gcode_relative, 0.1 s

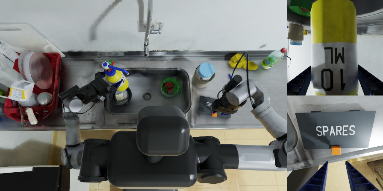R 228 -379 218, 0 0 -100, -22 -98 0, 41. L 431 182 267, 63 -71 -32, 71 69 -14, 88. Camera -18 29 1218, 33 0 -94, -1 -100 0

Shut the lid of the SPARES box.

T1 G91 G1 X0.0 Y0.0 Z0.0 A0.0 B0.0 C0.0 S41.7
T2 G91 G1 X-5.8 Y27.2 Z-0.9 A2.0 B0.8 C4.0 S47.8
